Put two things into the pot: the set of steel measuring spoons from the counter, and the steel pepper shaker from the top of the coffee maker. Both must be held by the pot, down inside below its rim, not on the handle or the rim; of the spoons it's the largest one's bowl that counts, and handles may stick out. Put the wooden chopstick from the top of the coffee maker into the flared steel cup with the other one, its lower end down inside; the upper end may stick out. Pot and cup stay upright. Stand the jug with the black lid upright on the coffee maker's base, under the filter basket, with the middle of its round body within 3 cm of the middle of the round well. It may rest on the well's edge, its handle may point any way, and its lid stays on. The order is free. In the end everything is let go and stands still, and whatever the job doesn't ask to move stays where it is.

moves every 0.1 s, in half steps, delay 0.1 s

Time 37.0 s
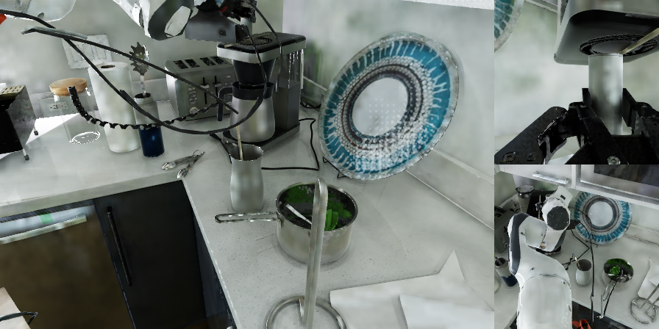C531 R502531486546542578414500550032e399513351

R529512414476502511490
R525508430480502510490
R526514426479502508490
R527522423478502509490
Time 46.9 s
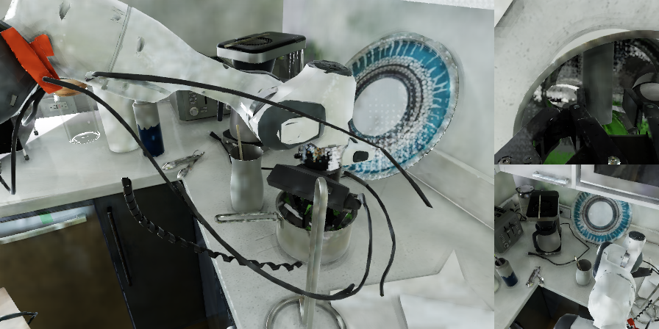C531 R535624383502600502420501560042e424526344

R496496499
R498496499
R498496499
R498496499
R496496499
R496496499
R496496499
R496496499
R496496499
R496496499
R496498499
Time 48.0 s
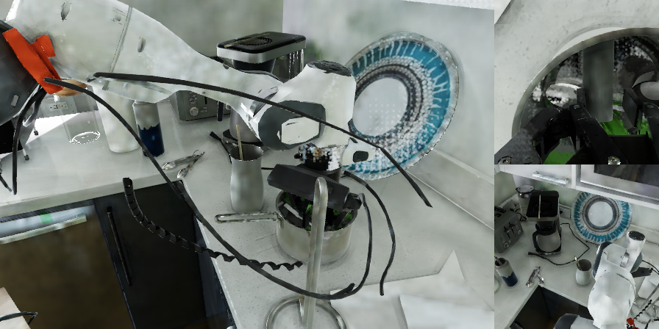C531 R535624383502600502420501560042e424526344

R495500497
R495500497
R495502497
R495502497
R495502497
R495502497
R495502497
hold
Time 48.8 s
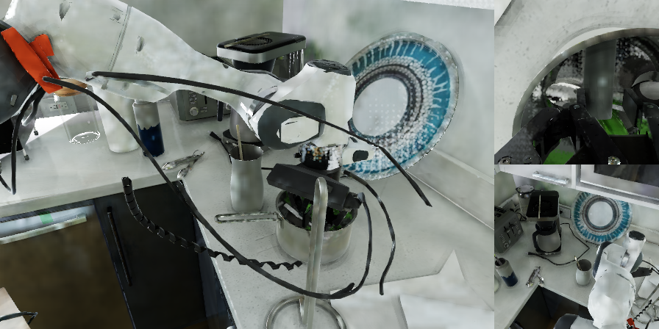C531 R535624383502600502420501560042e424525344

hold
hold
hold
hold
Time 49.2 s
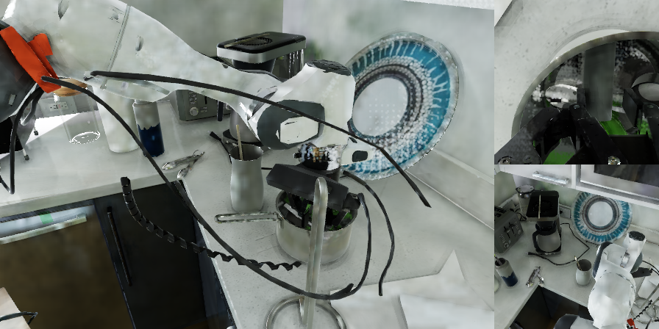C531 R535624383502600502420500560042e423525344

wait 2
R501470502
R501442502
R485404513501502502500
R470374526501506502500
R446370549499510502500
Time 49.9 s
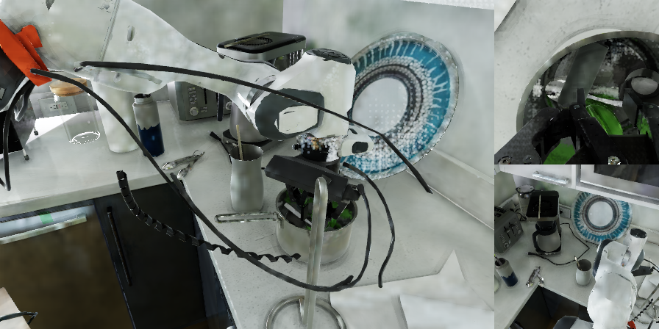C531 R533617384502600503420500560042e421523343

R426378566496514501500
R414394576494516502500
R408408575492516500500
R415430565492514500500
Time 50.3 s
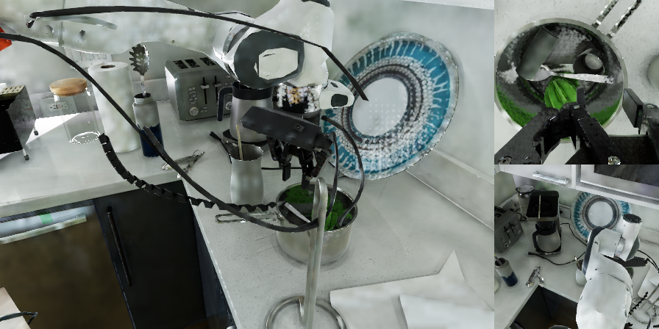C531 R523598395501600505425497566042e413517342

R422448554494512500500
R430458546494510500500
R452474527494508500500
R452478529494506500500
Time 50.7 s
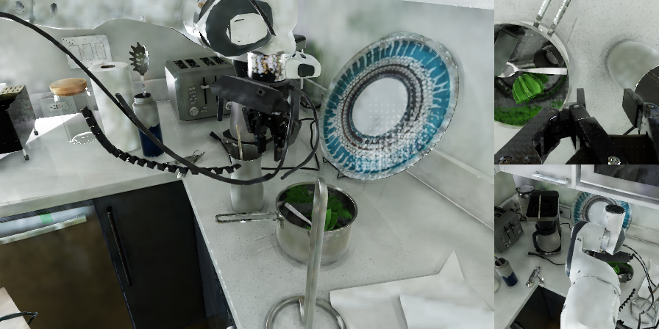C531 R510589406501600505428497570042e406513342

R450482536494506500500
R441480547492506500500
R453482537491504498500
R452486541493504498500
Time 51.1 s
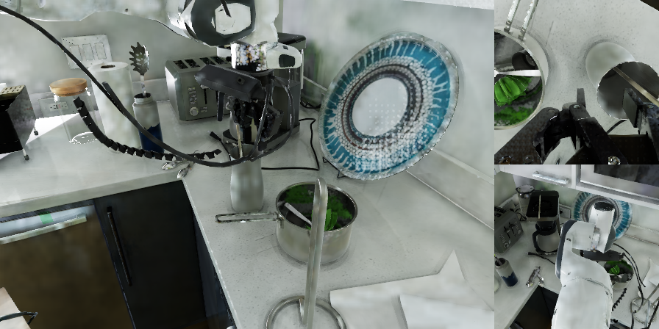C531 R502587413500600504430497572042e403511342

R450488544493504498500
R444490550493504498500
R457492538493502498500
R454496541493502498500
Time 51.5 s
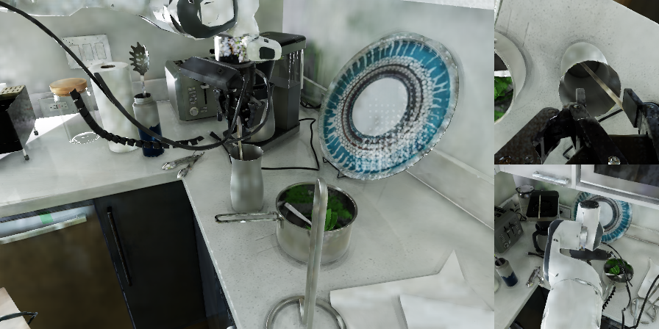C531 R494586421500600504431497573042e400511343

R452498543493502498500
R446502551493502498500
R457500540493502498500
R458504542493502498505
